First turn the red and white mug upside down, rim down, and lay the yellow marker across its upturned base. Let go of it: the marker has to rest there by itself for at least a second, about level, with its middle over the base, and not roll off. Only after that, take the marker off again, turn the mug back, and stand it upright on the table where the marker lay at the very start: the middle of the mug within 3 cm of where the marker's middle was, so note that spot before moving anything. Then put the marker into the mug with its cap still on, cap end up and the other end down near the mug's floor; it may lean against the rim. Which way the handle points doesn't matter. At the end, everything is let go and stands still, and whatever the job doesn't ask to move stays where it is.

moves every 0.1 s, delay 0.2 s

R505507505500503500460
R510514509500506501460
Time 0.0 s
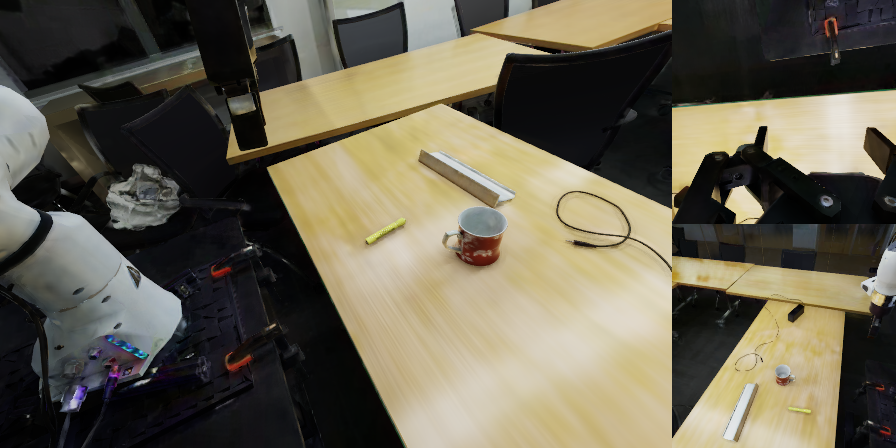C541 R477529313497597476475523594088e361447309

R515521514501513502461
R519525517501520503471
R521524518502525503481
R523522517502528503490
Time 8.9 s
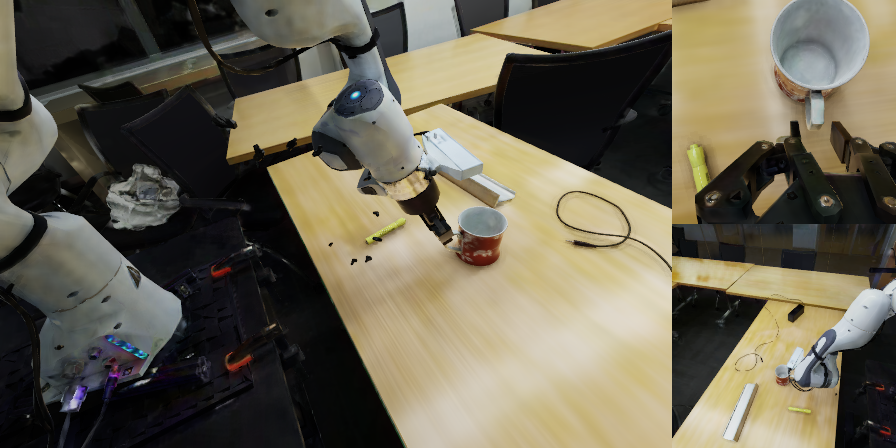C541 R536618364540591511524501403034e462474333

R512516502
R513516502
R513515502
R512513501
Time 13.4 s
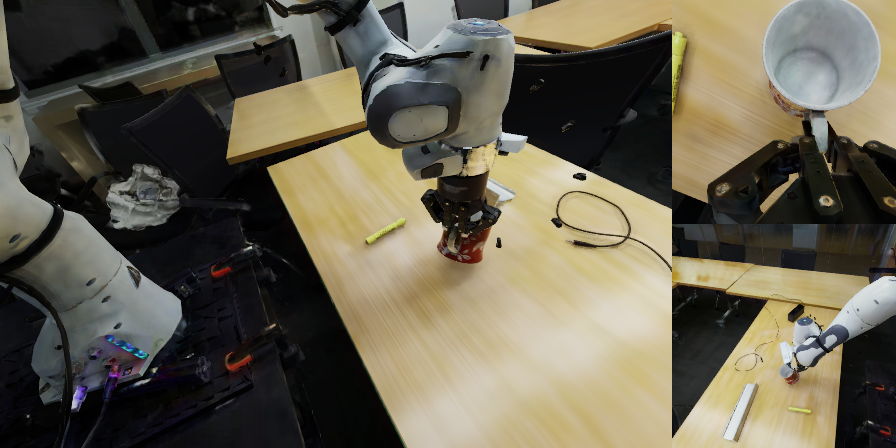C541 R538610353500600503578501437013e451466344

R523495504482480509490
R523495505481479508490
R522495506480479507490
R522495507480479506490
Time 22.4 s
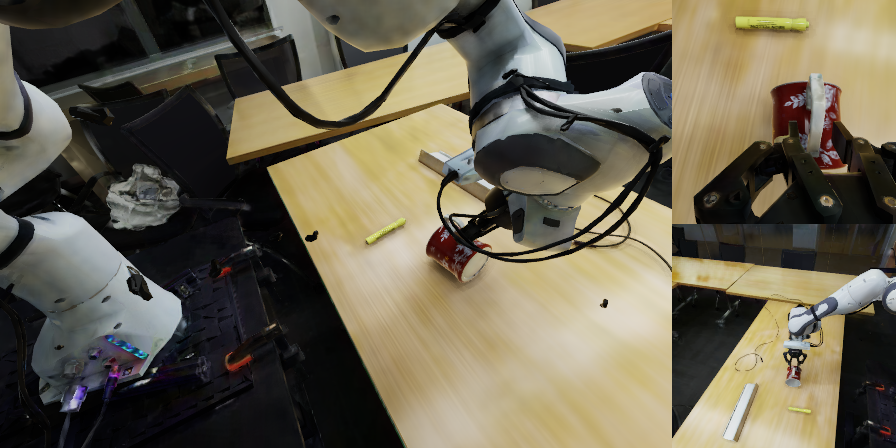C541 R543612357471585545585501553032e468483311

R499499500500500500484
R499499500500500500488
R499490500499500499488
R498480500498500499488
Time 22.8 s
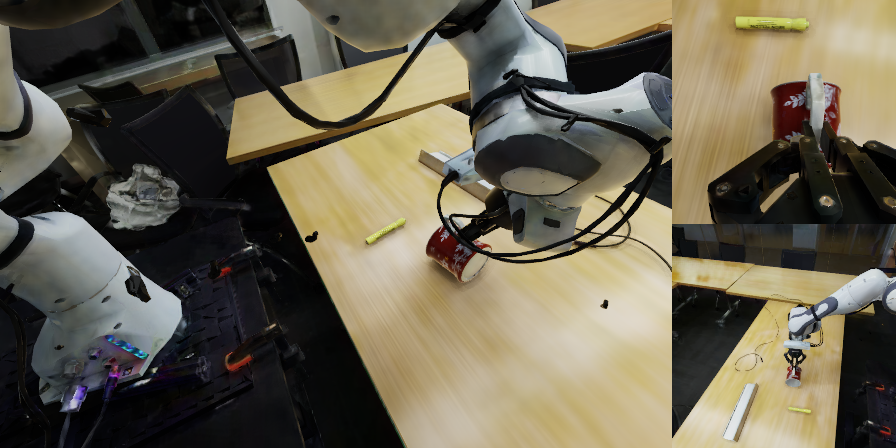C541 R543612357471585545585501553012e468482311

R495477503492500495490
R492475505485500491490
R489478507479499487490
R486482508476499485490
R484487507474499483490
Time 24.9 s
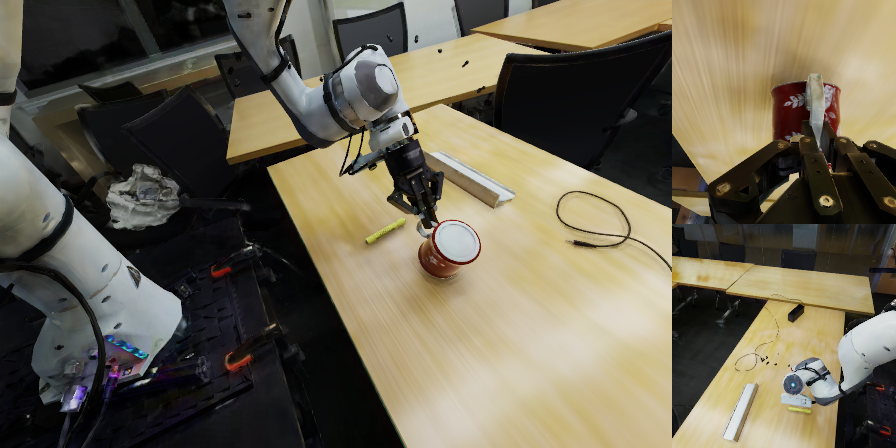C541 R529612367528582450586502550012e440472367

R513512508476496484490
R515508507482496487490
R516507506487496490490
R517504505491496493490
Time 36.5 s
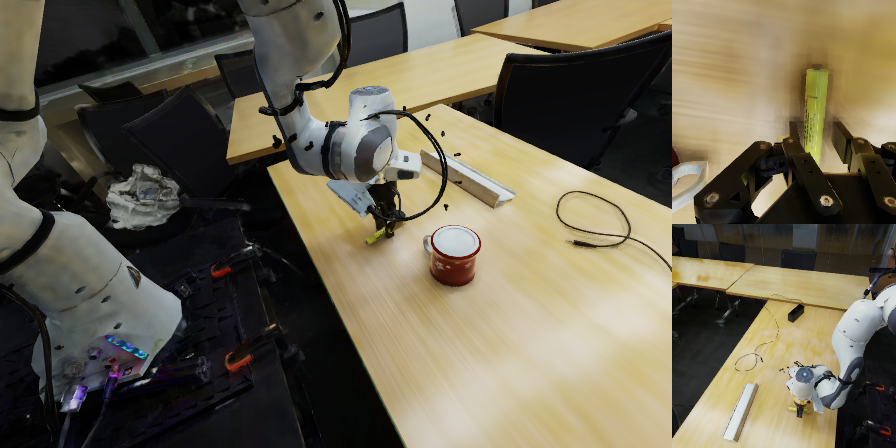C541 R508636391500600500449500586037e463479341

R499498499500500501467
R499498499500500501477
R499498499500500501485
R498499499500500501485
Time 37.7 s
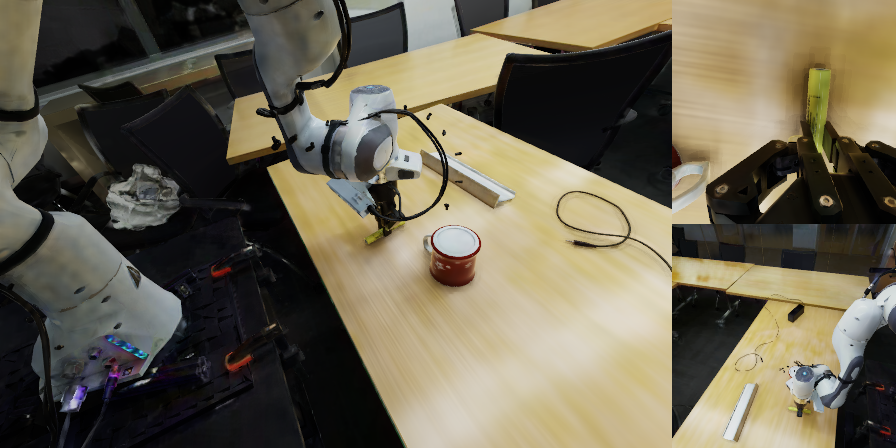C541 R508636391500600500450500586016e463479340

hold
R500490500
R500481500
R502464498500505500490
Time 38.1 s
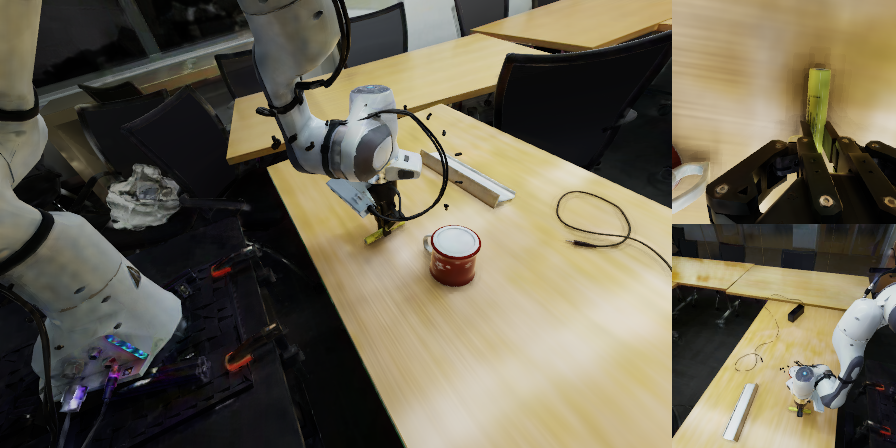C541 R507635391500600500450500586016e462478339

R503449496500511500490
R511442486499517499490
R517441477499521499490
R523453469499523499490
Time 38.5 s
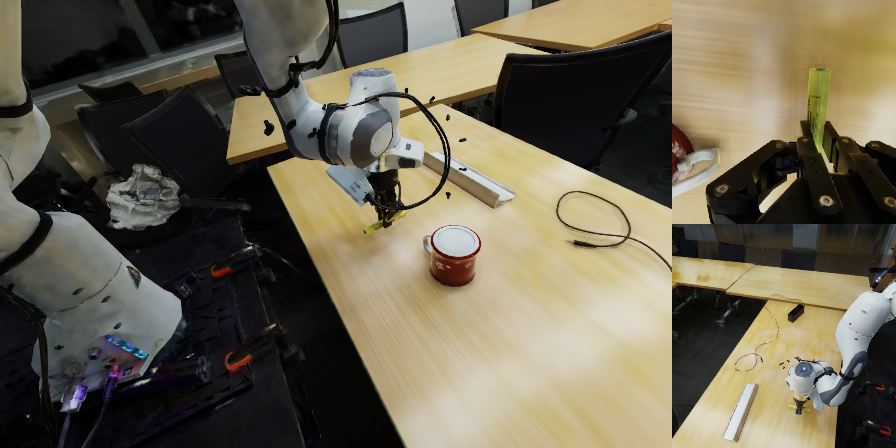C541 R509627391499600501454499589016e459473337

R526467466499524499490
R524480469499521500490
R525489471500521500490
R528492471500521500490
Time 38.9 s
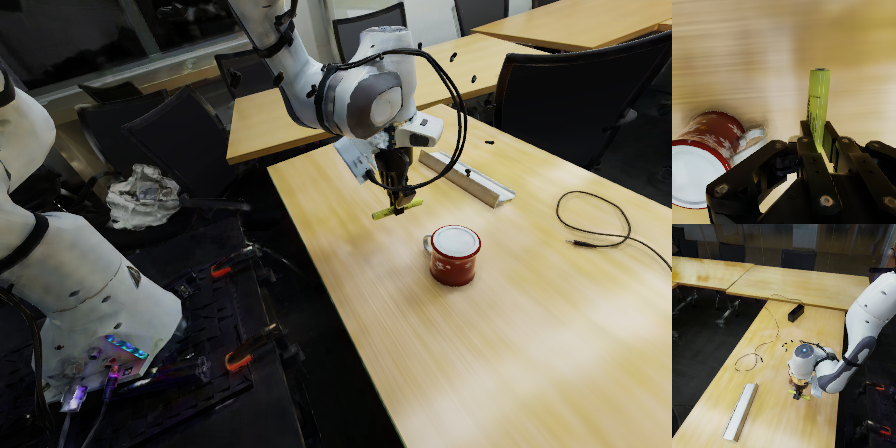C541 R516612382500600500473500596016e453464331

R529494474500519499490
R535493472499520499490
R538493471499521499490
R536493474499520499490
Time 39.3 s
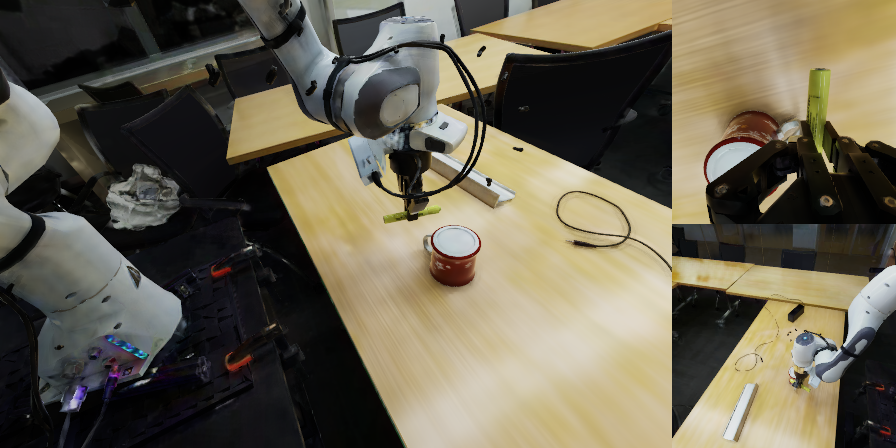C541 R522609372499600501490499600016e452462327

R535497476499517499490
R531500479499515499490
R528503483500512500490
R525506486500511500490
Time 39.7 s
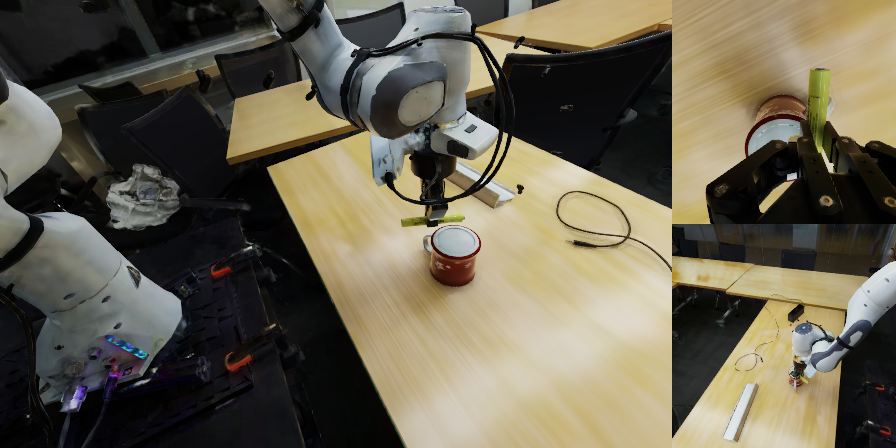C541 R530607364500600500506500600016e453462324

R520508492500508500490
R518512495500506500490
R515515498500505500490
R515517499499504500490
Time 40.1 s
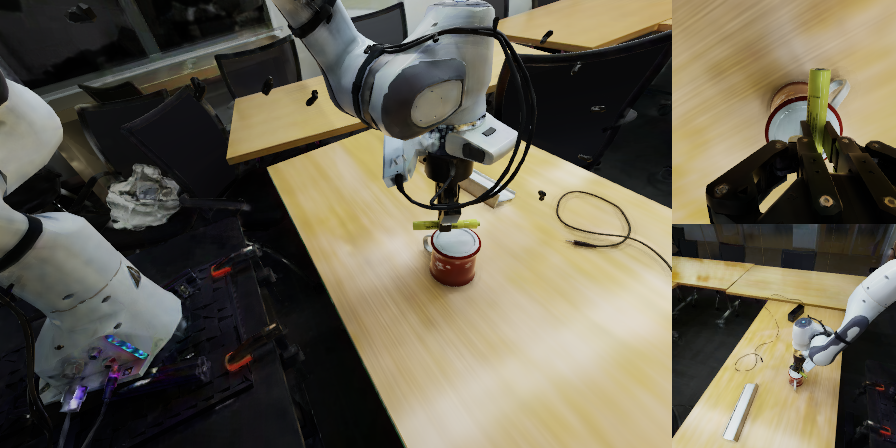C541 R534606358500600500514500599016e453463323

R515518499499504499490
R515516500499503499490
R514516501499503499490
R514516502499503498490
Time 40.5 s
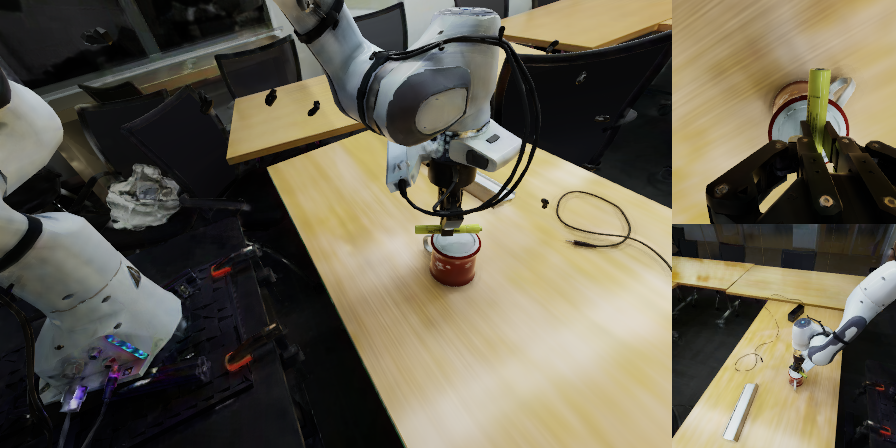C541 R535608357499600500515500599016e455464323

R514515502499503498490
R514513502499503498490
R514511502499502498490
R514510502499502497490
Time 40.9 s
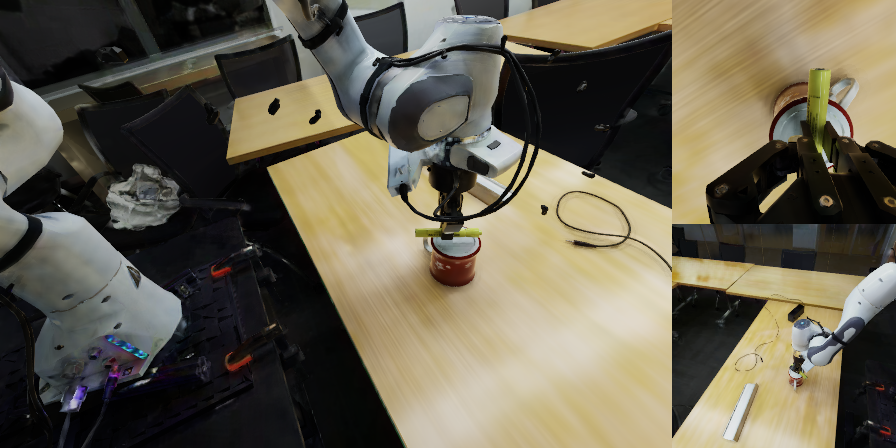C541 R535610357498600500515500599016e456465323

R514509502499502497490
R514509502499502497490
R512509502
R509507502
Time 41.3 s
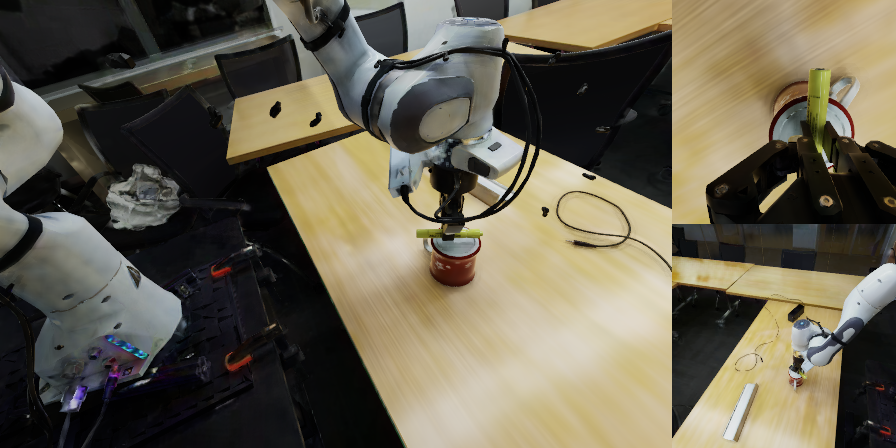C541 R535610357498600500516500599016e457466323

R505505501
R503501500
hold
R499497499
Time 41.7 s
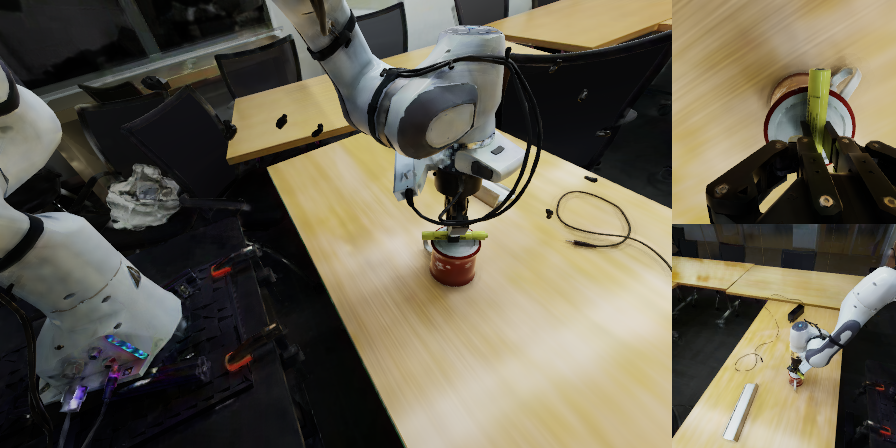C541 R538613358500600500517500599016e458468324

R498497499
R498498499
R498498499
R498498499
R498498499
R498498499
R498498499
R497497499500500501530
R497496499500500501530
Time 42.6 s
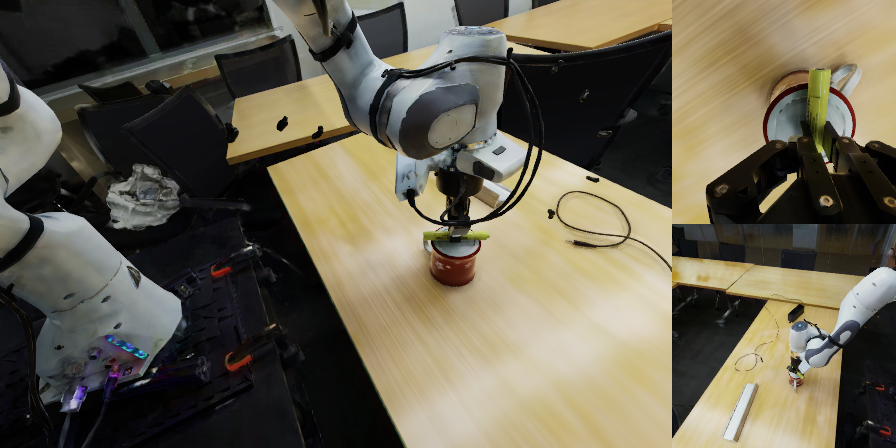C541 R539613358501600500517500599016e459469324

R497487499500500501529
R497480499500500501519
R495464499500500501510
R494451500
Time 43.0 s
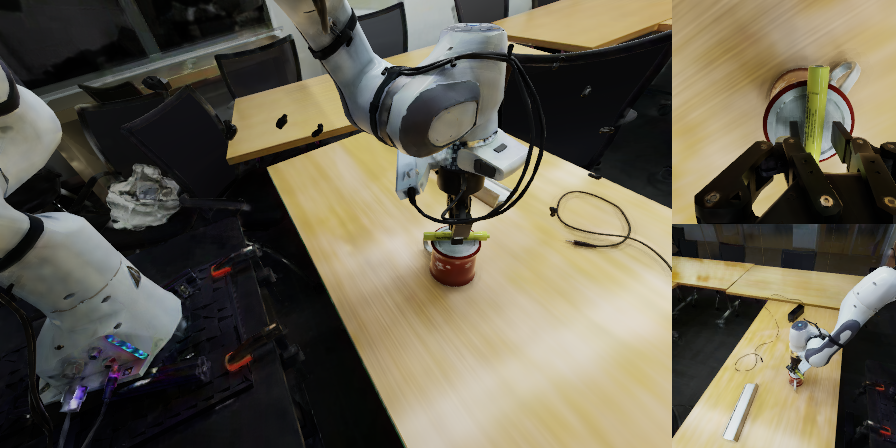C541 R540611358501600500517500599040e458468324

R492459500
R490473500
R489489500502499503500
R489499501502499503500
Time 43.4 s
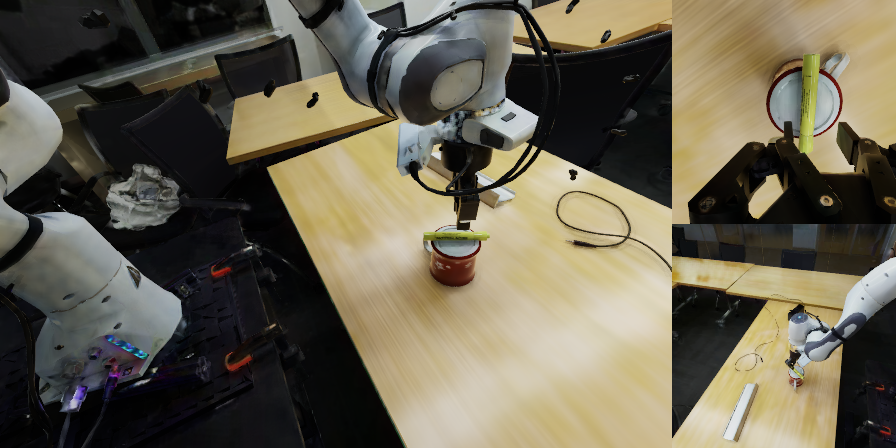C541 R541600358503600498518501598046e453463323

R491503501502499504500
R493502502502499503500
R495501502502499502500
R498500502
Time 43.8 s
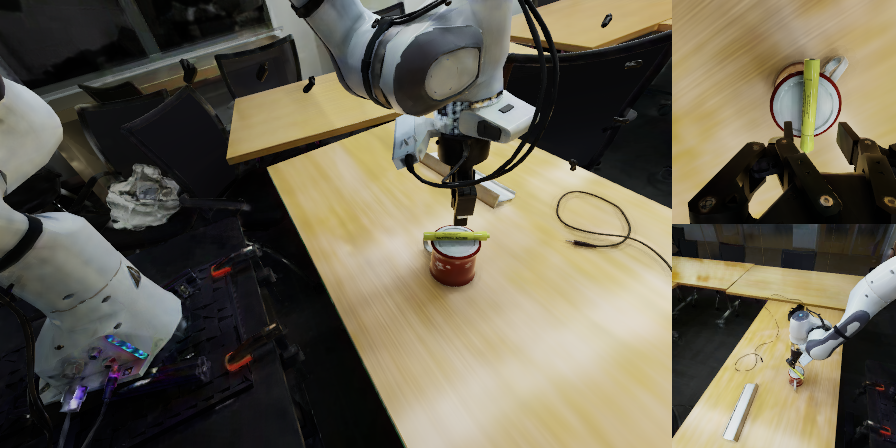C541 R539598357502600498518501598046e451461323

hold
hold
hold
hold
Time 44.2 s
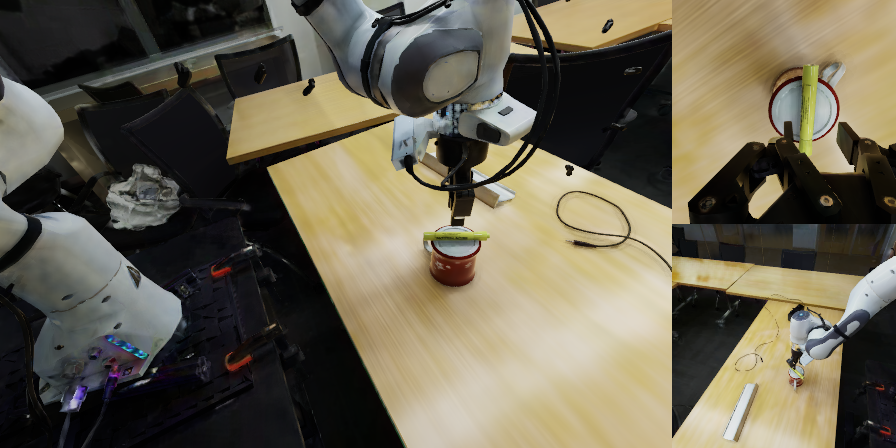C541 R538599358500600500517500598046e451461322

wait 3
R501511500500500500491
R502520500500501501491
R502525500500501501494
R504529500
R507528500
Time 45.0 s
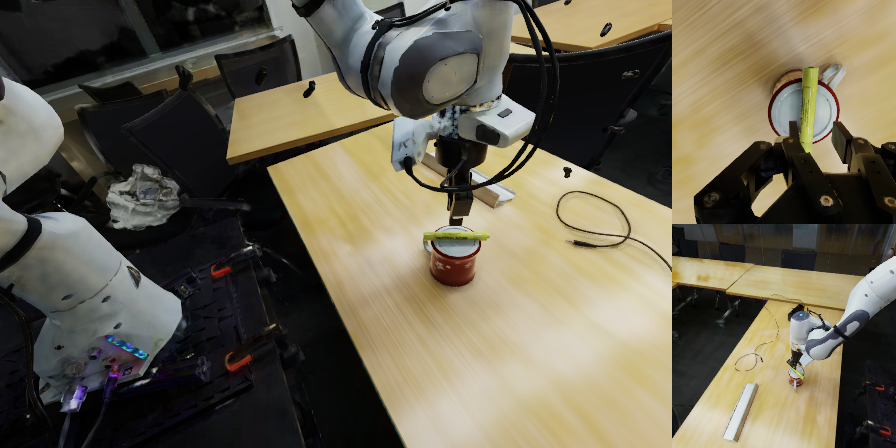C541 R537600358499600500517500599037e452461322

R511525501
R512522502
R513519502499500497500
R512515502499500497500
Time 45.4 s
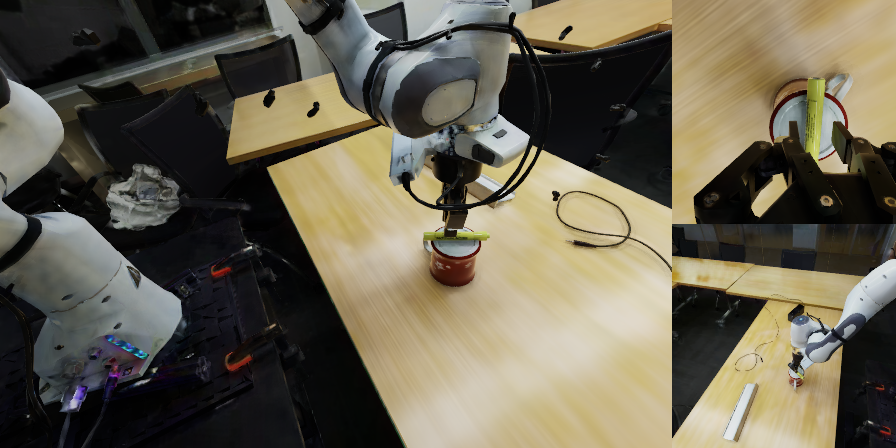C541 R536605357497600501518500598037e454464322

R512514502499500497500
R512515501499500497500
R512516501498500497500
R512515500498500497500
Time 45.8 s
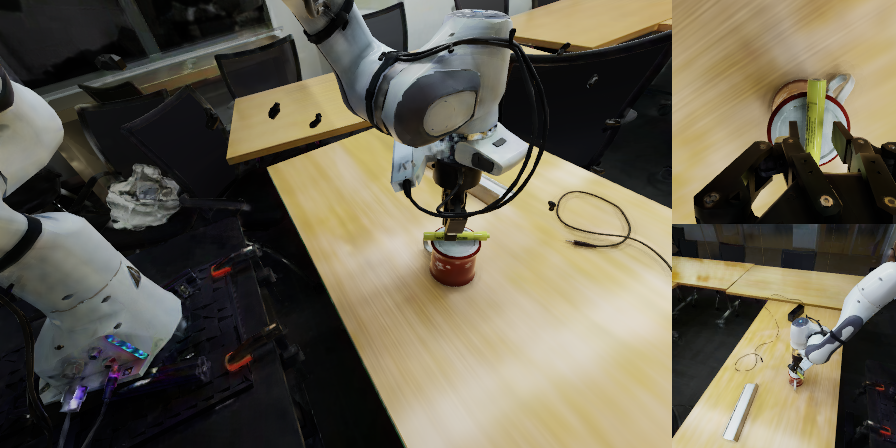C541 R536609358497600501518499598037e456466322

R512513501498500497500
R512510501499500496500
R512508501499500496500
R511508501498500497500
